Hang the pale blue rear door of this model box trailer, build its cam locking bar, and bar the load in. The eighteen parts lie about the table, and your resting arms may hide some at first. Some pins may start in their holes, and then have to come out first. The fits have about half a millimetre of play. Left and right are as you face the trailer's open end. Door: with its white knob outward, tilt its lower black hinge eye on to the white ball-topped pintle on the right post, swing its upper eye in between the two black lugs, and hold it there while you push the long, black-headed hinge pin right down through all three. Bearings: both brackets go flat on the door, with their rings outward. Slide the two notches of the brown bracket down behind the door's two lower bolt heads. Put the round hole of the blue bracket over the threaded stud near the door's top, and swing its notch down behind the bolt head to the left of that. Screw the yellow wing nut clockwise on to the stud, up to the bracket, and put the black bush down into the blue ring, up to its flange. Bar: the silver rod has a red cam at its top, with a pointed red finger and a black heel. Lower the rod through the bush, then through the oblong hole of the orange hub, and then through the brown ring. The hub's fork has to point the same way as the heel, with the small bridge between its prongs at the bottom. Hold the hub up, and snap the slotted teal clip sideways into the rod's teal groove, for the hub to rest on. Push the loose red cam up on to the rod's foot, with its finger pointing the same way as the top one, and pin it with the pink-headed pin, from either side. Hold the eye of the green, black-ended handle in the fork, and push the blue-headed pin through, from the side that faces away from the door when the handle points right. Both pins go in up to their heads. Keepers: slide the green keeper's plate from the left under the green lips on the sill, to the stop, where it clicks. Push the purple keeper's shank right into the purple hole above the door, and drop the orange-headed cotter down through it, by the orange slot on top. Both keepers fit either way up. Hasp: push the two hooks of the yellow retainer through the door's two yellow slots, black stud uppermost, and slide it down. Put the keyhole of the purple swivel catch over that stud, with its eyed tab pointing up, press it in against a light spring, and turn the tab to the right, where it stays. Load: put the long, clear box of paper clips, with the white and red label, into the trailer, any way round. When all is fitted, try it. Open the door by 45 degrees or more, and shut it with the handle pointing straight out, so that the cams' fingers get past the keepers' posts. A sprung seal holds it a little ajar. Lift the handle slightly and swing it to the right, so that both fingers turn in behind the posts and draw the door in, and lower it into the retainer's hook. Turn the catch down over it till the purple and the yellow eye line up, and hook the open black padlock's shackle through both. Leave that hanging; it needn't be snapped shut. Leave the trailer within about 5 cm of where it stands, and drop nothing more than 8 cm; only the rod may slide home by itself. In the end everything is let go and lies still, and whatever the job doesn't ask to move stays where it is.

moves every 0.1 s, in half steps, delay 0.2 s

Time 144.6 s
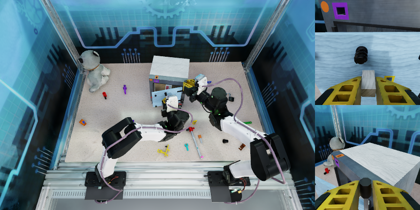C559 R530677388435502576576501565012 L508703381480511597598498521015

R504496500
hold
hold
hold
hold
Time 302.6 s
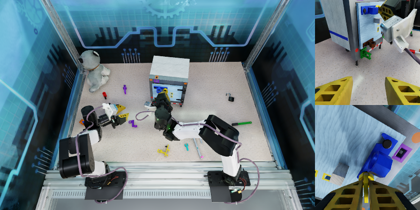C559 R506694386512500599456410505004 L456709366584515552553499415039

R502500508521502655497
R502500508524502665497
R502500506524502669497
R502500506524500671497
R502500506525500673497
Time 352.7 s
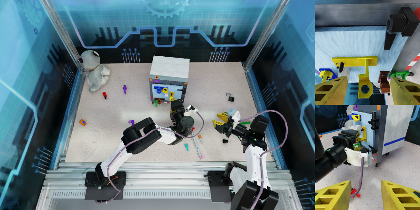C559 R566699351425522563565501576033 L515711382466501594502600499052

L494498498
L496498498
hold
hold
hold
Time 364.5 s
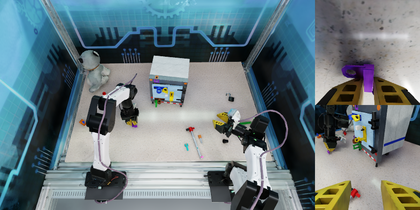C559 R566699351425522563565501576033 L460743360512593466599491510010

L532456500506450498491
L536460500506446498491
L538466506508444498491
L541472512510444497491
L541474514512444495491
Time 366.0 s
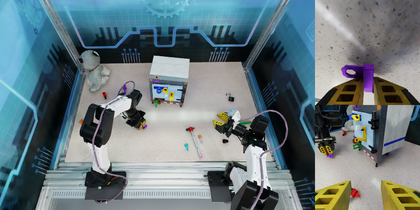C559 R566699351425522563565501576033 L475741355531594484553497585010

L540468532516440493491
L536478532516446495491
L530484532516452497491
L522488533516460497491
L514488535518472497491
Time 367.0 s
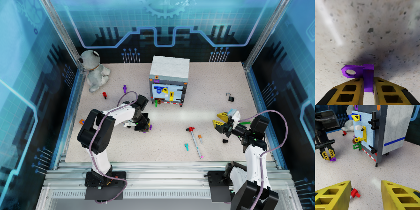C559 R566699351425522563565501576033 L484743354536593498511497599010

L501500524514496501491
L499500522514496503491
L497500522512496503491
L497500520512496503491
L497500520512496503491
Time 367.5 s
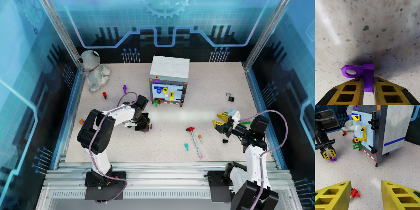C559 R566699351425522563565501576033 L485743355537593500510495599010

L497500518510498503491
L495500516508498506491
L495500516508498504491
L495500514508498504491
L495500512506498504491
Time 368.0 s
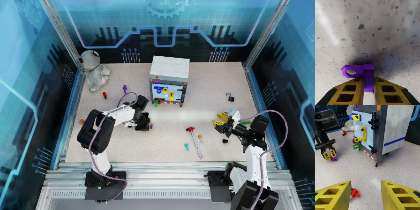C559 R566699351425522563565501576033 L485743356537593503510493599010

L494500508504498504491
L494500508
L494500504
L496500500
L496500498
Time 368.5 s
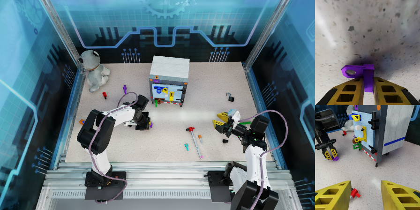C559 R566699351425522563565501576033 L485743358536593506509490599010

L498500496
L498500496
hold
L498498500500500500516
L498498500500500500516
L500498498500500500513
L504496496
L504496496
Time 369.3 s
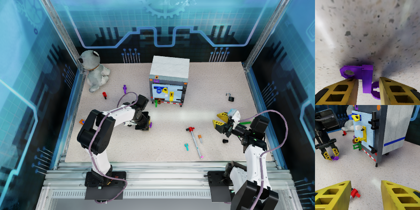C559 R566699351425522563565501576033 L484743358535593507509489599024

L504496496
L504496496
L504496496
L504498496
L504498496
L504498498
L502498498
hold
hold
L502498498
L502498498
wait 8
L488460501502504500500
L476424499502508498500
L478416499508524496533
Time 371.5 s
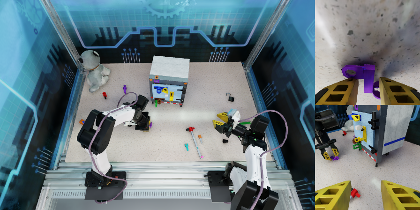C559 R566699351425522563565501576033 L484743358535593506509490599024

L483422511515538491533
L488448507515550491517
L492468500514556493500
L494470502515558491500
L496468508517560489500
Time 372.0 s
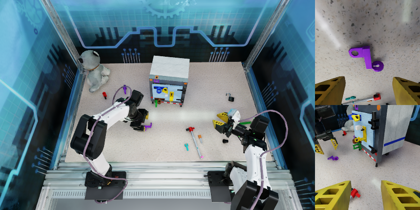C559 R566699351425522563565501576033 L480732356539592502527486595057

L497470510519560489500
L497472510521560489500
L496478508523560489500
L494482508523558489500
L495484510527556488500
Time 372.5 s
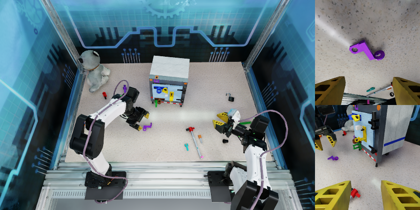C559 R566699351425522563565501576033 L478728356545589497555475580057

L497486512531556488500
L497488514533554488500
L497488512537552488500
L495492512539550488500
L495494510543548485500
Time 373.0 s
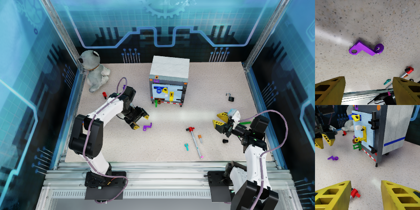C559 R566699351425522563565501576033 L476727355548587495573463558057

L495494516547546483500
L497492522553546483500
L500492528555544481500
L502492530557544480500
L502490532559544480500
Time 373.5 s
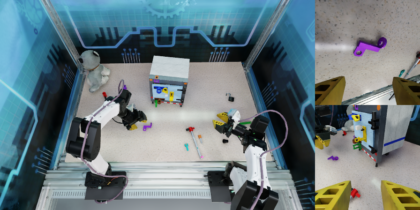C559 R566699351425522563565501576033 L473729353553584497582449527057

L502490532559544480500
L502488532561544480500
L502488532561544480500
L502486530561544480500
L504486530561544480500
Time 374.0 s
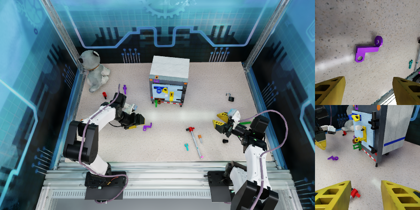C559 R566699351425522563565501576033 L472731353561579503579439499057

L504484530561544480500
L502484528561544480500
L502486528561544480500
L499490524561546480500
L501494522559546480500
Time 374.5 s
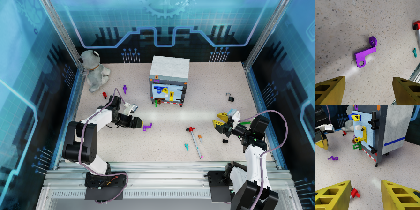C559 R566699351425522563565501576033 L470731354569572507569437466057

L501500518557546480500
L501506516553544481500
L499508512551544481500
L499506512553544481500
L499504512553544479500
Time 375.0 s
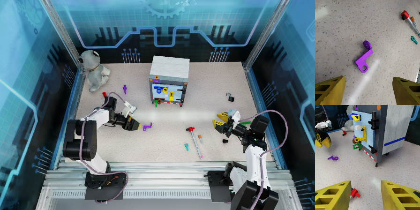C559 R566699351425522563565501576033 L469731356578562507549446432057

L499500512553544479500
L497498514553544479500
L497494512551542479500
L497494510549542479500
L496498504547542479500
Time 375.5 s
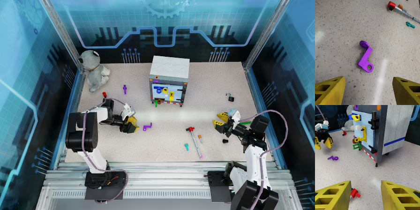C559 R566699351425522563565501576033 L468734357585553503525465410057

L496498502545542479500
L496500498543540477500
L498502496541540477500
L506504494529530480500
L512504493517518485500
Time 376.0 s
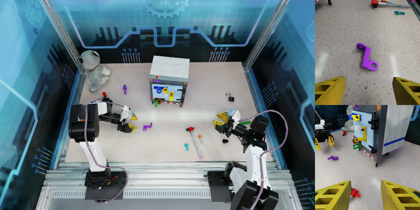C559 R566699351425522563565501576033 L466735359588547494498490400057

L516502493509510487500
L520506497503506490500
L520510497499504490500
L522512497498502492500
L518512499498502492500
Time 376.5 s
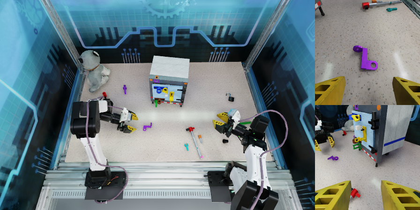C559 R566699351425522563565501576033 L467735358589544491490500400057

L512512499498500492500
L510510501496498492500
L508510502496498492500
L508510500494498492500
L508508500494498492500
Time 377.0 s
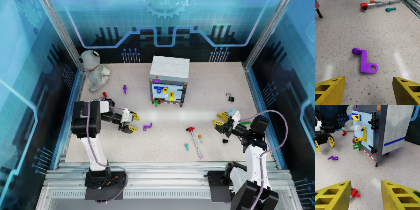C559 R566699351425522563565501576033 L469735358589544491489502401057

L508508498494498494500
L506504498
L504502500
hold
hold
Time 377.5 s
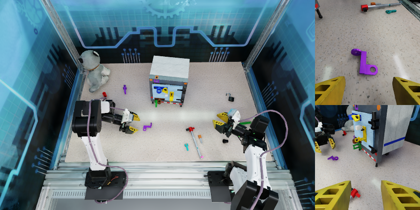C559 R566699351425522563565501576033 L470736358591541491490500401057

hold
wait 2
L512512499
L522524497500502500500
L528530496
L526528498
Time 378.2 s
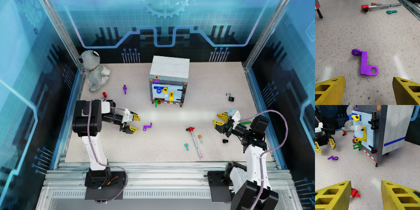C559 R566699351425522563565501576033 L471737358591541490490499401057

L520522505
L518514507
L514512507
L514510507
L514508505
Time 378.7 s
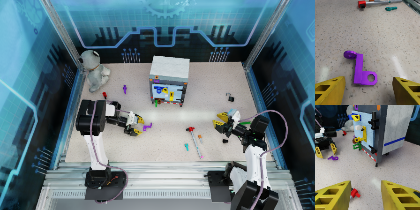C559 R566699351425522563565501576033 L476742356590541489488498401057

L516508505
L514506503
L508504506
L502502506
L498502506
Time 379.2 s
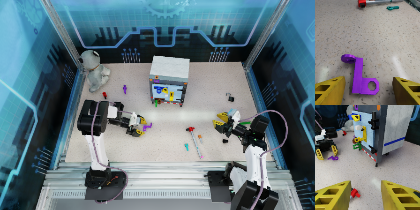C559 R566699351425522563565501576033 L479744356591541489489498401057

L498502504
hold
hold
hold
hold
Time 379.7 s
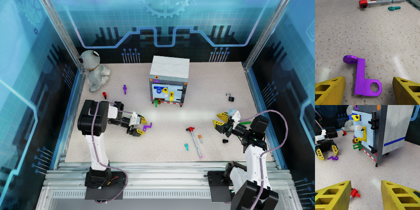C559 R566699351425522563565501576033 L479744357591541490489499401057

L498502500502500500460
L498502500502500500460
L498502500500500500462
L500500500500502500469
L500500498500502500469
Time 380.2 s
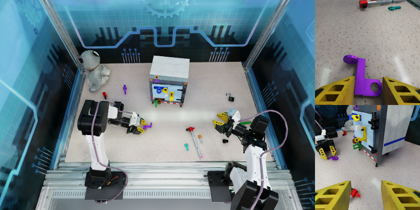C559 R566699351425522563565501576033 L479744357591541490489499401032

L500500500500502500469
hold
hold
hold
hold
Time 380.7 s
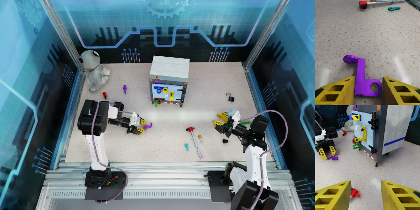C559 R566699351425522563565501576033 L479744357591540490489499401032

hold
hold
hold
hold
hold
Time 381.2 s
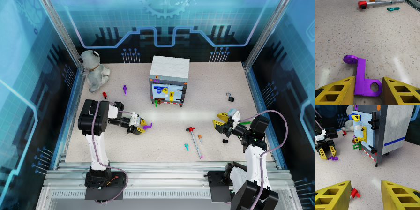C559 R566699351425522563565501576033 L479744357591540489488499401032

L500472500500498504490
L502444500498498506490
L510432501489492519490
L520424507484486527490
L529430510480478531490
